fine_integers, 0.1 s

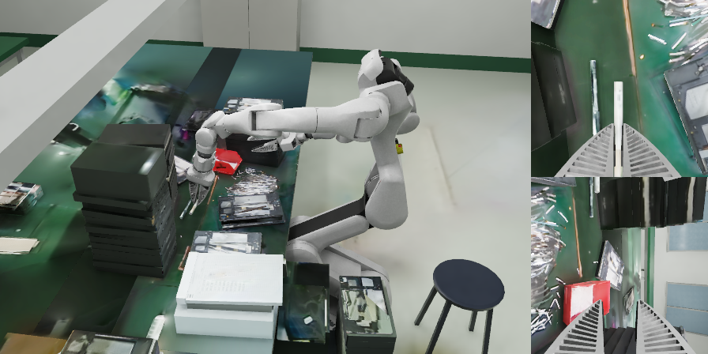R 452 -222 183, 94 -6 -34, 34 -2 94, 43. L 630 65 76, 22 -7 -97, -97 9 -22, 9. Camera 131 1625 1294, 12 -82 -56, -99 -14 0
45237,-22227,18282,14944,14038,9837,4261,62987,6501,7627,-20201,22323,-2983,854

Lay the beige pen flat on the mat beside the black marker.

45241,-22219,18270,14968,14023,9842,4370,64125,4273,5120,-20466,21547,-3151,0
